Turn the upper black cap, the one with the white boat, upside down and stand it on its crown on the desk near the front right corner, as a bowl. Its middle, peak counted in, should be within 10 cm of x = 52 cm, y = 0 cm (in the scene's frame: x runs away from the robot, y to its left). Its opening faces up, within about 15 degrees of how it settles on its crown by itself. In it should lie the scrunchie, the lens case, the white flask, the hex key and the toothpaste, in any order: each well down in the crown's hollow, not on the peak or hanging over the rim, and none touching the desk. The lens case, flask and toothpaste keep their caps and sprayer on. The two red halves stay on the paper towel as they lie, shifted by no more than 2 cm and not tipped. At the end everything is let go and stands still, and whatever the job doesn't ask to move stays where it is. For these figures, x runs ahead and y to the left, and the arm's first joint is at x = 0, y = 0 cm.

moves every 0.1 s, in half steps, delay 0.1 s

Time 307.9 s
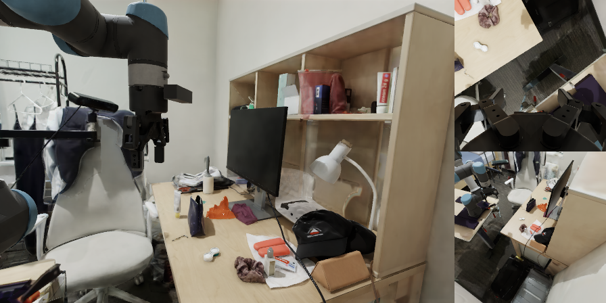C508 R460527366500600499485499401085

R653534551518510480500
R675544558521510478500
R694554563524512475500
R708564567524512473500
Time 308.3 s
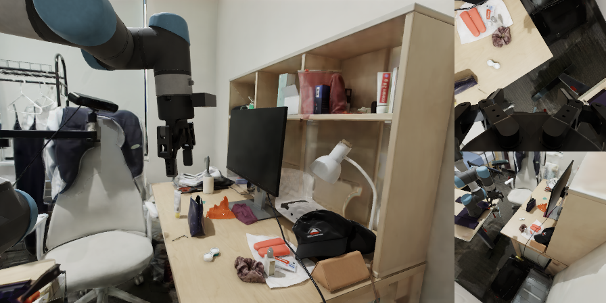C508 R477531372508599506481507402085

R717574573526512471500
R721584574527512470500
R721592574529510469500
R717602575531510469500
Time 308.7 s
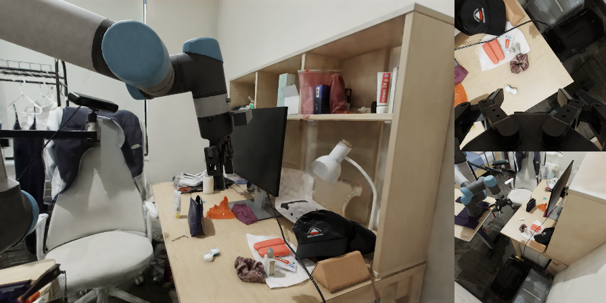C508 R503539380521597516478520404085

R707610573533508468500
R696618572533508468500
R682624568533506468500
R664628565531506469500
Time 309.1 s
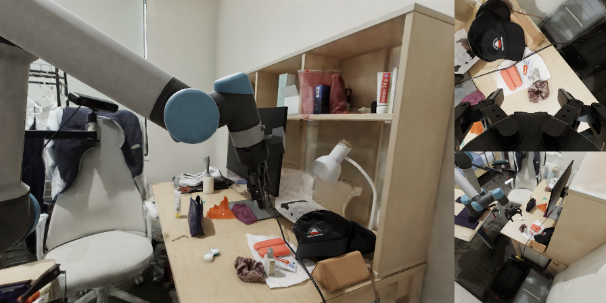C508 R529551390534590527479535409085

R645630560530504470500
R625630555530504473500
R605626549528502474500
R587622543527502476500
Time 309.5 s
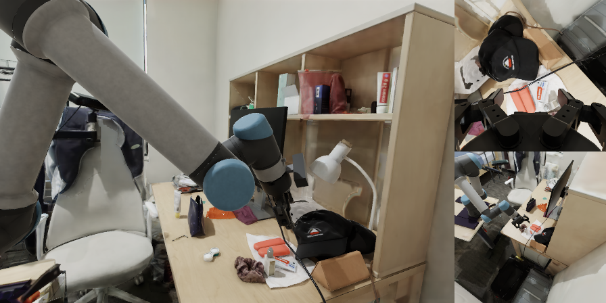C508 R547566397546581537483549415085

R569616537525500477500
R552606532522500479500
R538596528519498482500
R526582522517498486500
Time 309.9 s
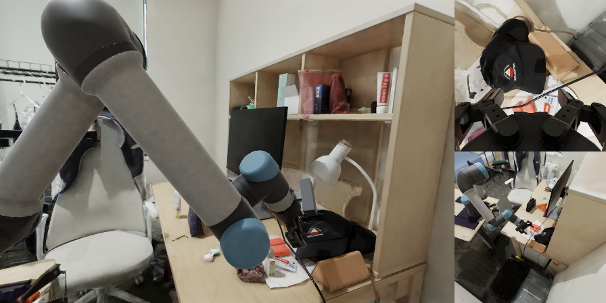C508 R557579402554571545488560421085

R518566516514498489500
R510550510509500492500
R505534506506500495500
R503522503
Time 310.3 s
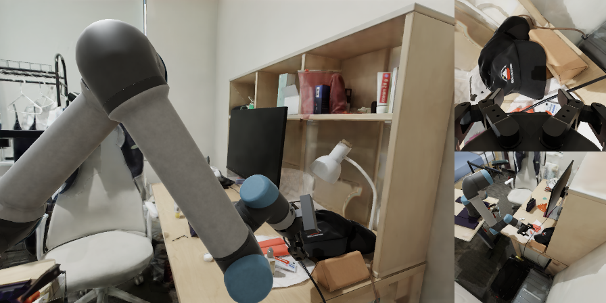C508 R559587405557565550492565424085

R500514500
R500510500
R499508498
R499506498
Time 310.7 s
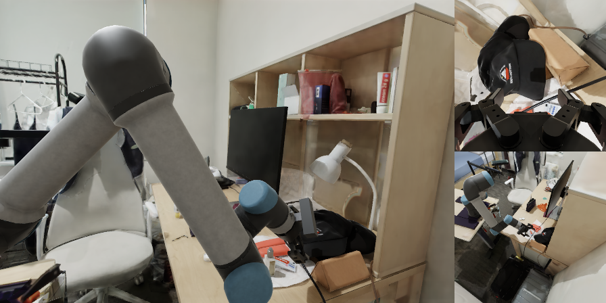C508 R560589405558564550493566425085

R499506498
R499504498
hold
hold
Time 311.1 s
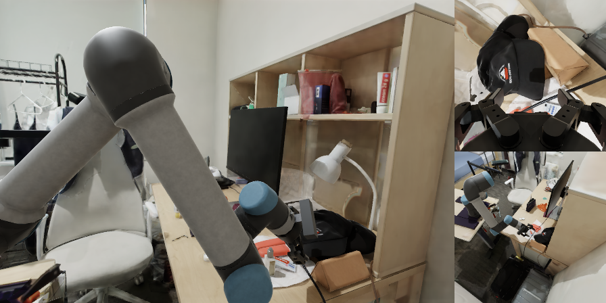C508 R560589405558564550493566425085

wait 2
R506506508
R514512514503502500500
R523516522504502499500
R528518528507504499500
R531520531506504498500
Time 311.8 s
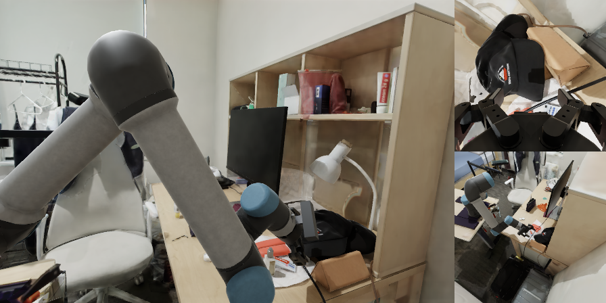C508 R561591406558564551492566426085

R532520533506504498500
R532522533506502498500
R527518530
R527520527
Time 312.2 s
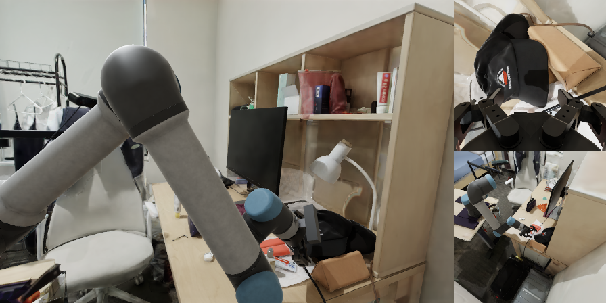C508 R565593409559562551491568428085

R527522527
R526520525
R527516527
R528512528
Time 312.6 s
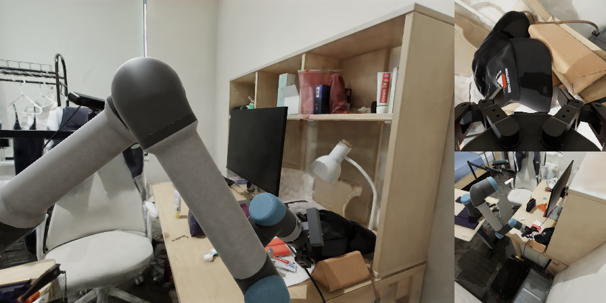C508 R568596412559561552491569428085

R521498529498504501500
R513484528498508501500
R506482523497508503500
R503472523497510500500
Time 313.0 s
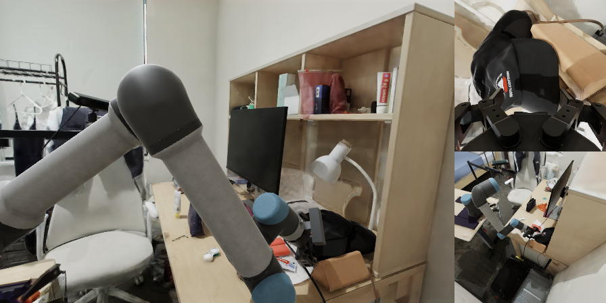C508 R570597415560562551490569428085

R501462523499512498500
R501462520500510497500
R499456521501512494500
R498452520504512492500
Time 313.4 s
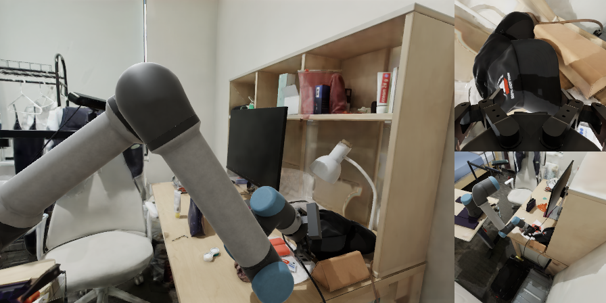C508 R570595417562563548486568428085

R498458517504510492500
R494456515504512489500
R493454514505512488500
R491450515506514485489
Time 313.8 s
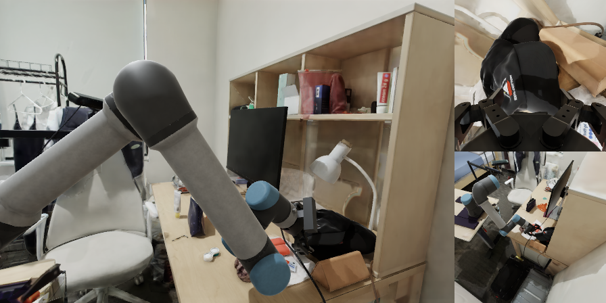C508 R570591419566560545485570430085

R493448516506514482489
R492448519506514479477
R492448519508514478477
R494448521508514475473
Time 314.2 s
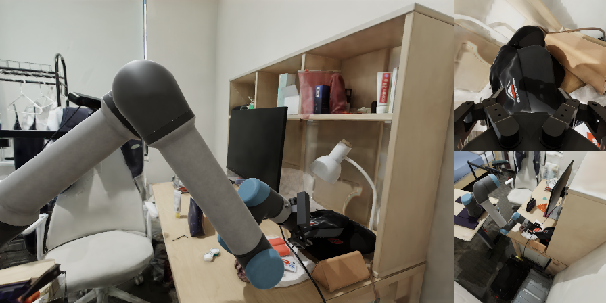C508 R569586420572555543485572432076

R495450522508514475477
R496456524508514472473
R497460525508514472478
R500462528508512472473
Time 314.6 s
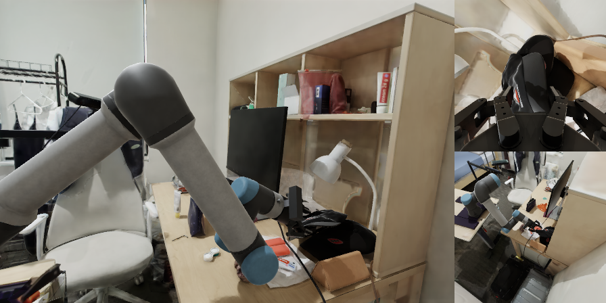C508 R569580422580546540489576436054

R504462533507512474477
R505466532507510476484
R507464533505508475460
R508464535506508472466
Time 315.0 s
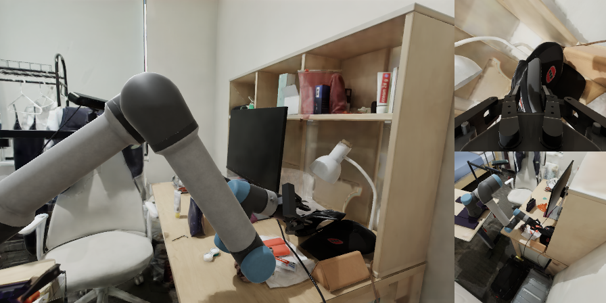C508 R569576426586536537494578438031

R507470531504506476471
R506474523503504482472
R503478516501502489481
R502474512501502494494
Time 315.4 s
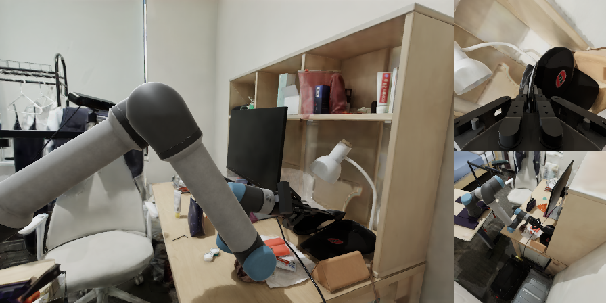C508 R570573429590527535500580440006

R501468507500500497495
R501460504500500497495
R501450504
R500448503
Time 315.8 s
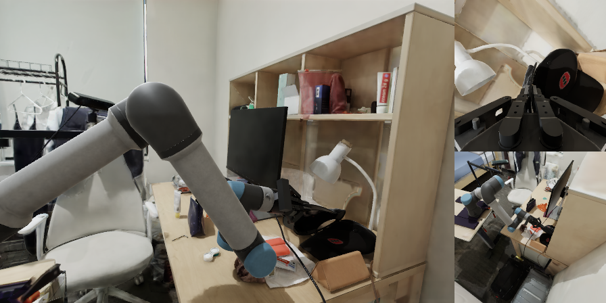C508 R570570430590525535501580440004

R500458503
R500468503
R500478503
R500484503
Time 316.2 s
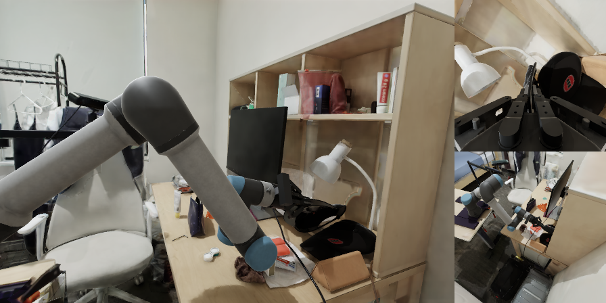C508 R570566430590525535501580440004

R500486503
R498488501
R498492501
R498494501
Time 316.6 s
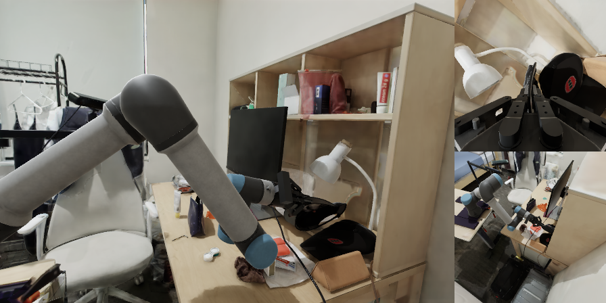C508 R570565430590525535501580440004

hold
hold
hold
hold
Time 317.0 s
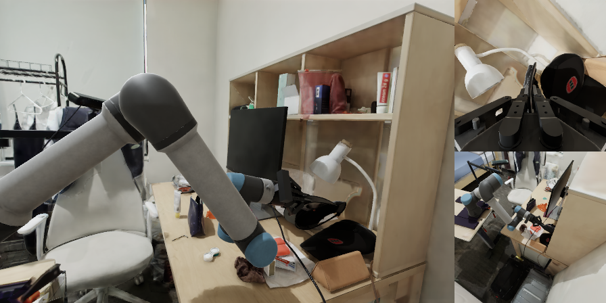C508 R570564430590524535502580440004

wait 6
R500498497501500502496
R501484489501502504496
R501464476502502509496
R498434460503504516496
R493406441505506522496
R483382423506508526496
R467364406508512532496
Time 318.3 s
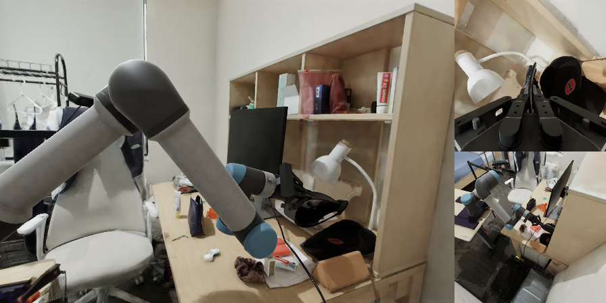C508 R570558426589529534496581441004

R446352387509514536496
R420348374511516542496
R391350361512518547496
R362358354514520548496
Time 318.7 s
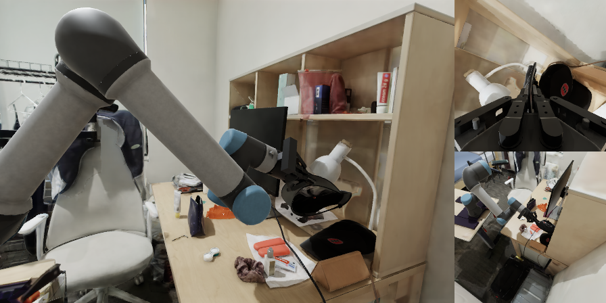C508 R564541414586541530481581444004

R331374351515520550496
R362410385513516538496
R341426388515518540496
R323444392515520540496
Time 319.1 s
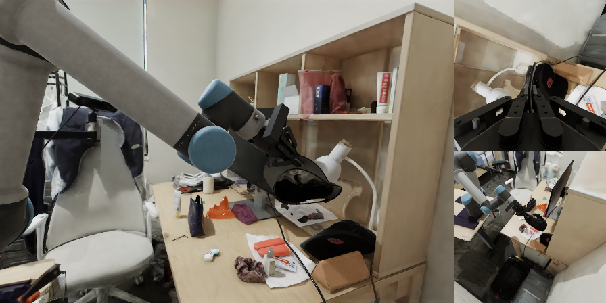C508 R548526397578556527461578451004

R295456389516522544496
R272472389518526547496
R259492398518526547496
R311502425516520536496
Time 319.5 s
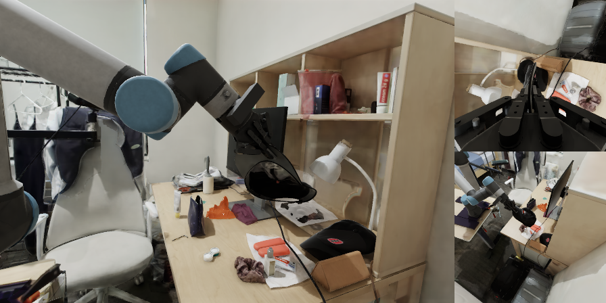C508 R525520384570568524444572460004

R315516435515520534496
R322528444515520531496
R322538450514522533496
R328544457515520531496
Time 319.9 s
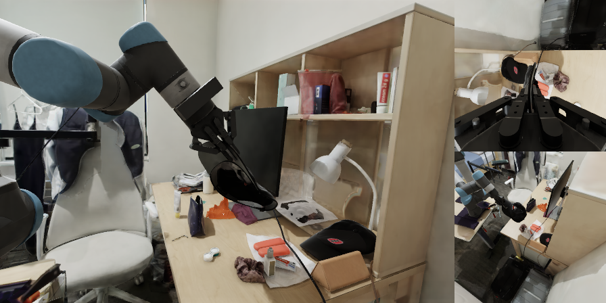C508 R501521375561576523430565470004

R346546466513518528496
R373542475512516524496
R406534484510512518496
R440524490506508511496
